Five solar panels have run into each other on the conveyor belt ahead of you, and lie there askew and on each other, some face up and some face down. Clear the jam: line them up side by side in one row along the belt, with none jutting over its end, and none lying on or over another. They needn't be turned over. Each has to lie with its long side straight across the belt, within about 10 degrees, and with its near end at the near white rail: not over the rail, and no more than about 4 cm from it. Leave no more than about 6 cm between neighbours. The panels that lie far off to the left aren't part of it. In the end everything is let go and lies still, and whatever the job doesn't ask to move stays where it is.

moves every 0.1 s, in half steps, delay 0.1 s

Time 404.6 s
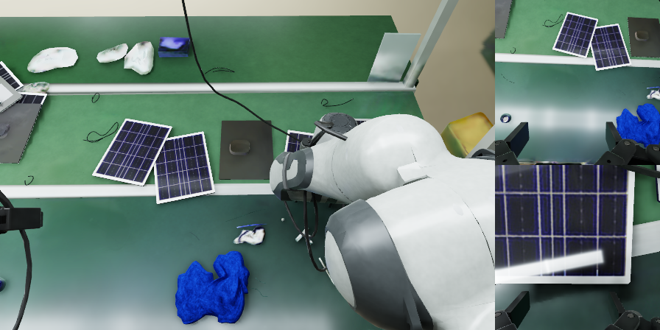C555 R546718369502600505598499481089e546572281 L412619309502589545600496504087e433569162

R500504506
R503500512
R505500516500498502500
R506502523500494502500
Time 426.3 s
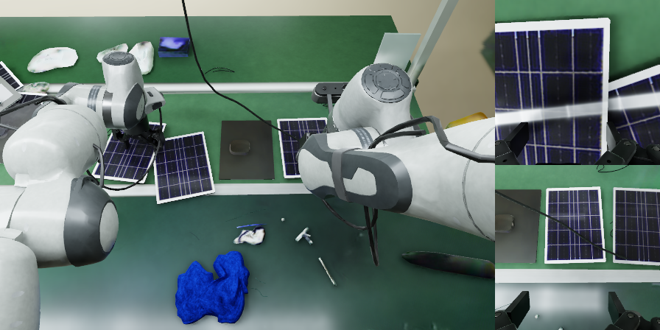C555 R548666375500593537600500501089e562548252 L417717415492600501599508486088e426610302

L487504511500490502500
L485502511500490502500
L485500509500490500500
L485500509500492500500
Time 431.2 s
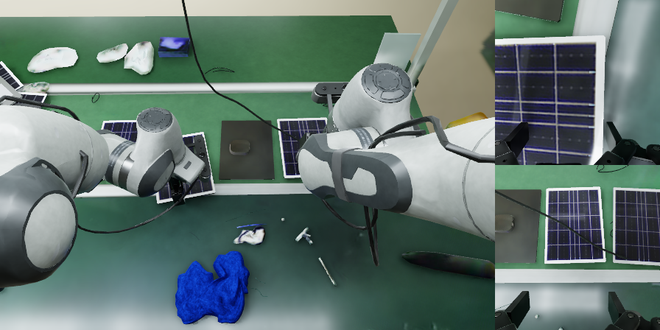C555 R548666375500593537600500501089e562548252 L451717382498599514522514403088e430576288

L495500516500504502500
L495500516500506502500
L495498518
L495500518500504500500
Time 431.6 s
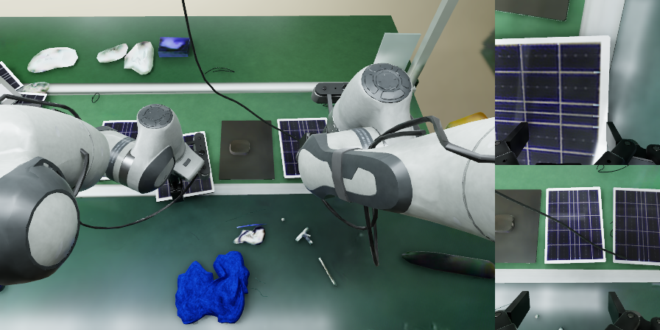C555 R548666375500593537600500501089e562548252 L450717384497599514519514403088e430577288

L497500518500506500500
L497500518
L497498518500504500500
L499500516498506500500
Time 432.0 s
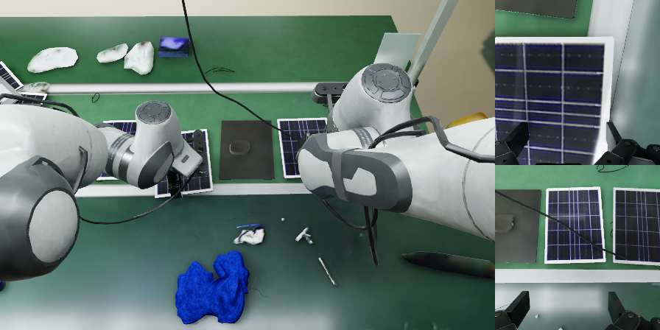C555 R548666375500593537600500501089e562548252 L449717388497599514516514402088e429579290

L499502514
L497502514500504498500
L499500514500506498500
L499500514
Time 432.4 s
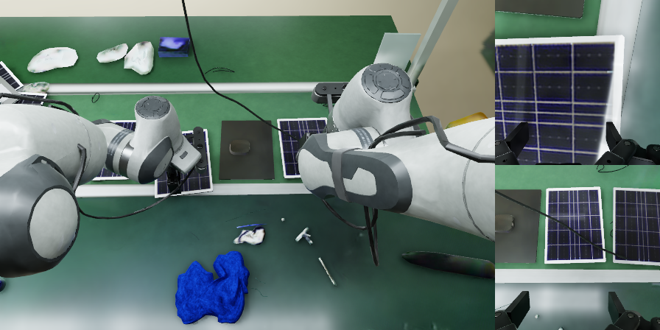C555 R548666375500593537600500501089e562548252 L448717390498599514512514402088e428581291

L499502516498504500500
L499502516498506500500
L499502514
L497500514500504500500
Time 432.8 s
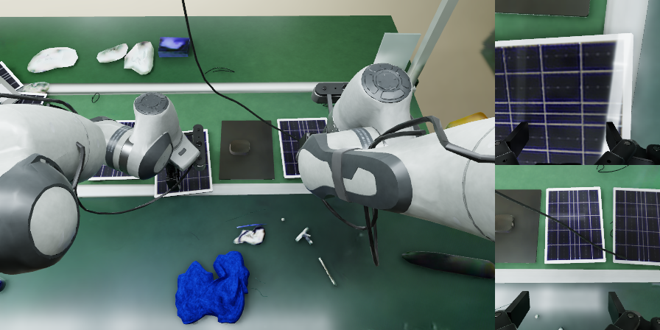C555 R548666375500593537600500501089e562548252 L448717393499599514510514401088e427582292

L499500514500506500500
L501500514
L499502516500504500500
L499502516500506500500
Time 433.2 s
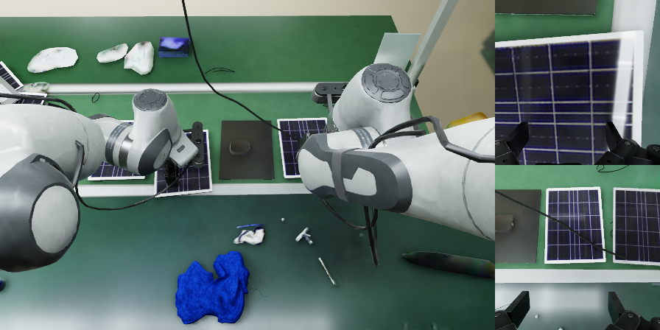C555 R548666375500593537600500501089e562548252 L447716396499599514507514401088e426584293

L499502514
L499502516498504500500
L499502514498506500500
L501502516
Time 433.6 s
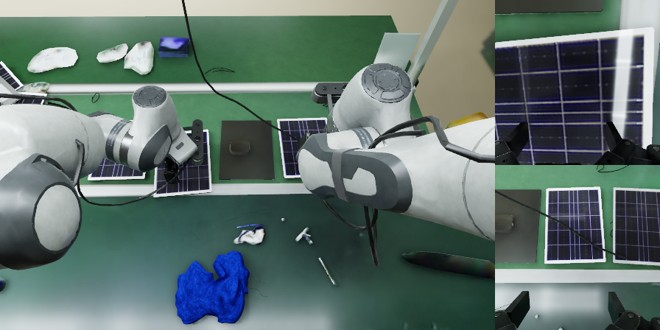C555 R548666375500593537600500501089e562548252 L447717399499599514503514401088e426586294

L501502514500504500500
L501502514500506500500
L501502510
L500502504
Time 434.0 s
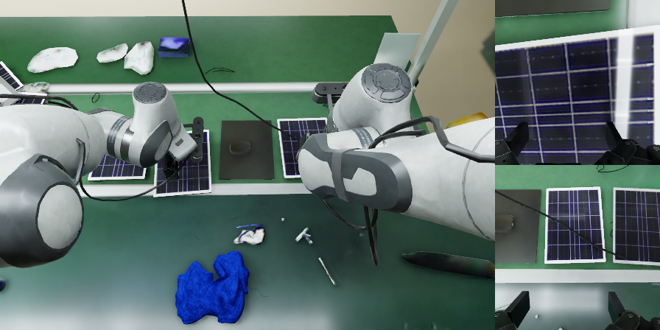C555 R548666375500593537600500501089e562548252 L447717401500599514500514401088e425587295

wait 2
L500490500
L500478498
L506478478500496500500
L512486457498494500500
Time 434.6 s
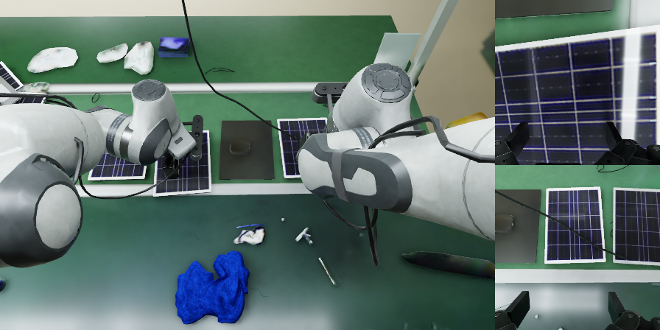C555 R548666375500593537600500501089e562548252 L447714401500599514501514401088e426585293

L517496439500492500500
L515498439500490500500
L505496460
L505494468
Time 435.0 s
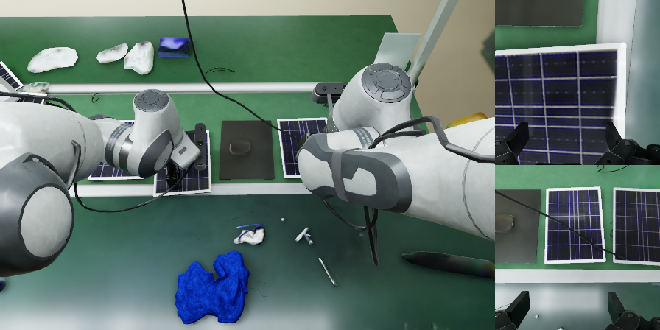C555 R548666375500593537600500501089e562548252 L450714390500599513506513401088e427579290

L504496470502496502500
L504498470
L503502482
L499510494500498500500
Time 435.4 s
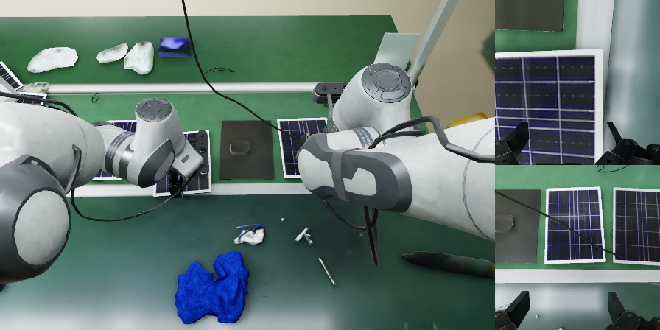C555 R548666375500593537600500501089e562548252 L452714386499599514508514401088e428577288

L498518496
L500518498
L498508504
L498502506
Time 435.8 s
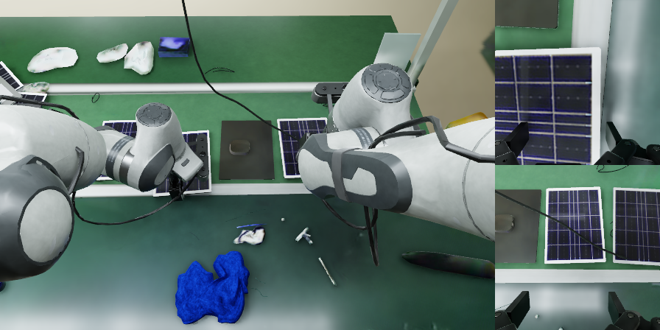C555 R548666375500593537600500501089e562548252 L451717385500599513508513401088e428578289

L499498508
L499500508
L497498510
L497498510
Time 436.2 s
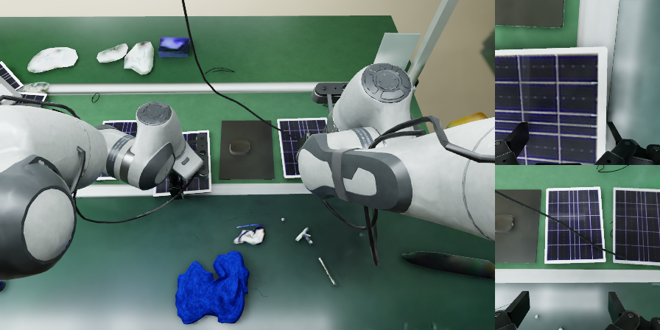C555 R548666375500593537600500501089e562548252 L451718387499599513509513401088e428579290

L499498510
L499498512
L499498512500502500500
L499498512
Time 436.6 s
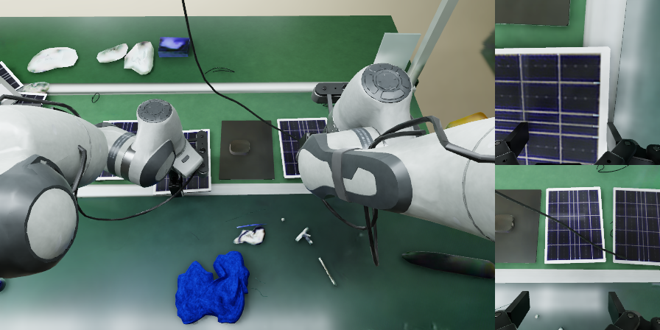C555 R548666375500593537600500501089e562548252 L451718388499599513508513401088e428580290

L499498508
L500498504
hold
hold
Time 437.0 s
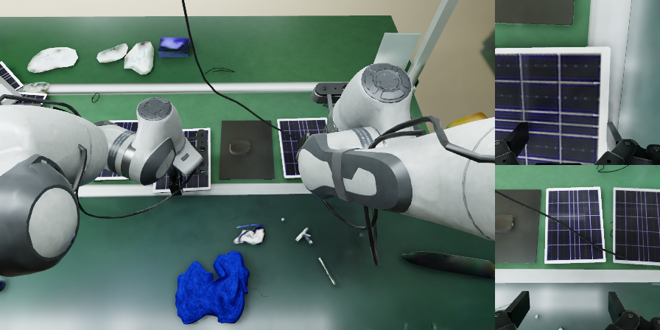C555 R548666375500593537600500501089e562548252 L451717390499599513508513401088e428581291

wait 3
L500500504500502500500
L499500510
L499500514
L499502516500502500500
L499502514
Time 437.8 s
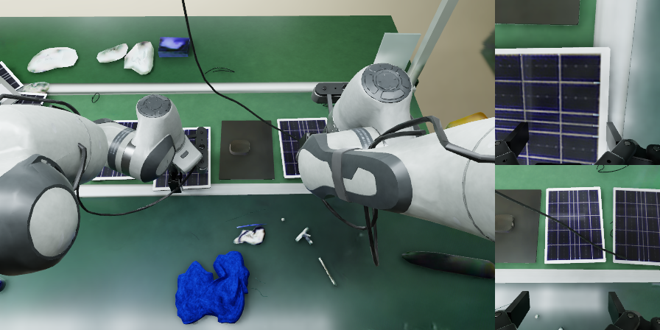C555 R548666375500593537600500501089e562548252 L450717392499599513506513401088e427582291

L499502514500502500500
L501504514
L501504514500504500500
L499502516
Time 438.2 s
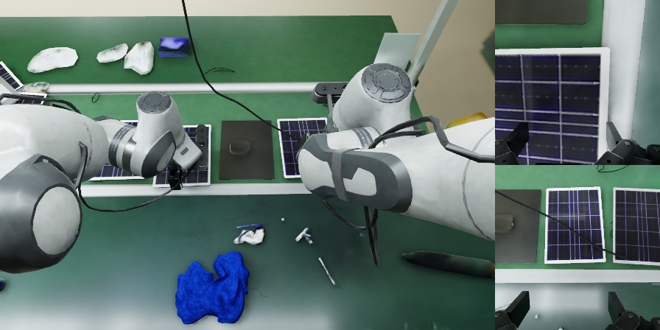C555 R548666375500593537600500501089e562548252 L450717394499599513504513401088e427583292

L499502516
L499502514
L501504514500502500500
L501504514
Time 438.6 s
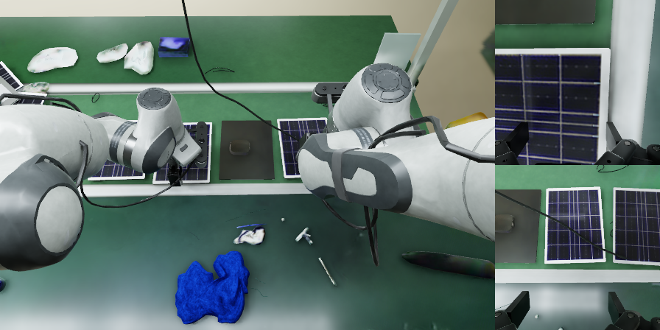C555 R548666375500593537600500501089e562548252 L450717397500599513503513401088e427585293

L501502516500504500500
L501502514
L499502516
L499504514
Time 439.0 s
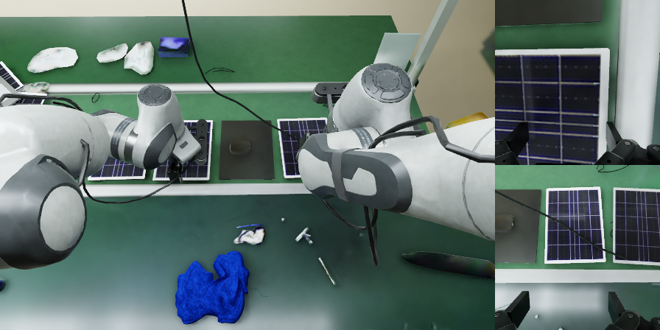C555 R548666375500593537600500501089e562548252 L450717399500599513501513401088e427587294

L501504514500502500500
L501504508
L502504502
hold
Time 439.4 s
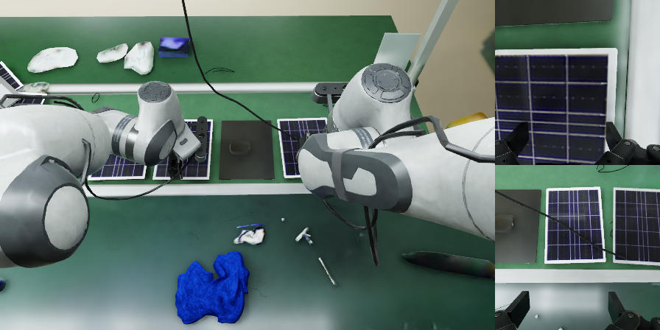C555 R548666375500593537600500501089e562548252 L450717402500599514501514401088e427588295

L500504498
L500504498
L500504498
hold
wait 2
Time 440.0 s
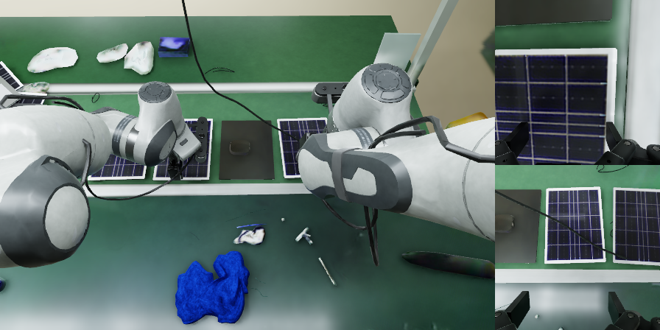C555 R548666375500593537600500501089e562548252 L450717401500599513500513401088e427588295

hold
L500494500
L500486500
L500462500
L498442496
L495430484502484496500
L492432475505466490500
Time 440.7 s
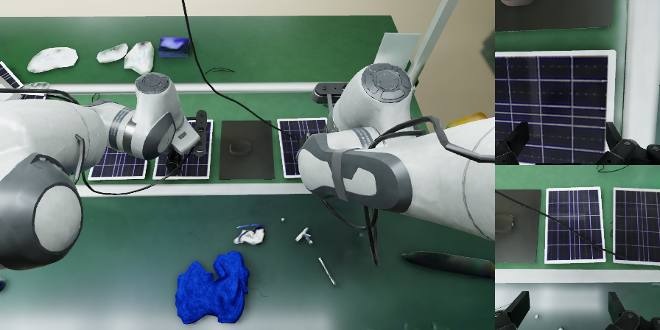C555 R548666375500593537600500501089e562548252 L450707401500599514505514401088e426582292

L489442465507452487500
L487446463507448487500
L487448461507446487500
L489446461507446487500
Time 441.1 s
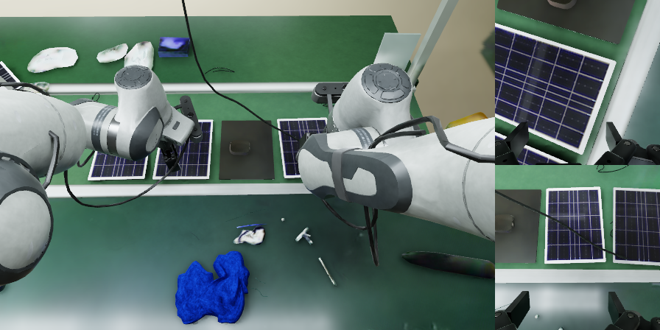C555 R548666375500593537600500501089e562548252 L447696395504598520542516411088e426571283

L487446463507446487500
L489448461507446487500
L487448461507446487500
L489448461507446487500
